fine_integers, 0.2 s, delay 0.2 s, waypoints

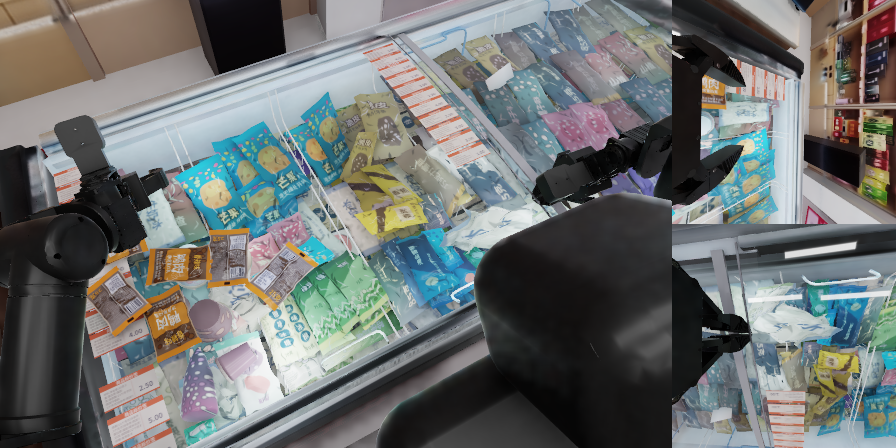R 335 -397 -3, 31 4 -95, 95 -4 31, 0. L 640 320 95, 74 0 -67, 0 -100 0, 94. Camera 55 204 757, 46 -23 -86, -45 -89 0
33539,-39718,-331,21041,20346,3788,0,63992,31981,9475,28724,-63,12699,9440

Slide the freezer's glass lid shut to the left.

33444,-37683,-132,20817,20806,4029,0,64004,31968,9459,28673,36,12762,9438
